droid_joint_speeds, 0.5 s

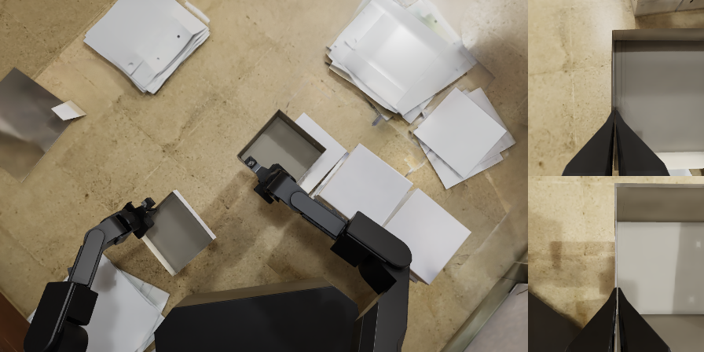R joints -51 23 68 -75 -55 -5 66, 526 -89 256, 25 20 -95, 65 -76 1, 2. L joints 46 -45 -71 58 47 -39 -22, 488 282 182, 29 -46 -84, -84 -54 1, 2. Camera 386 -62 1416, 13 -2 -99, -14 -99 0

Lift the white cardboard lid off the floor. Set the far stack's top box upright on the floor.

[0.05, -0.14, 0.06, -0.14, 0.08, -0.17, 0.06, 0.99, -0.03, -0.13, 0.10, 0.08, 0.07, -0.06, 0.23, 0.99]
